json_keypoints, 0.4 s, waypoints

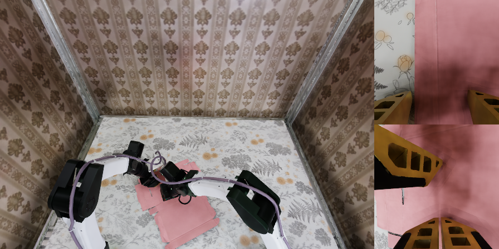R 274 113 15, 17 47 -86, 44 -82 -36, 0. L 356 168 14, 21 -47 -86, -89 -46 4, 56. Camera -81 7 856, 67 2 -74, 3 -100 0
{"right": {"points": [253.1, 56.6, 119.0, 269.2, 121.6, 18.9, 278.0, 105.2, 11.7]}, "left": {"points": [331.1, 224.4, 117.3, 322.2, 150.8, 15.6, 389.4, 185.6, 12.8]}}

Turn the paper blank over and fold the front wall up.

{"right": {"points": [251.5, 54.0, 108.6, 264.9, 115.5, 6.0, 273.5, 98.9, -0.9]}, "left": {"points": [321.9, 224.1, 123.4, 310.2, 150.9, 21.8, 377.1, 186.1, 17.0]}}
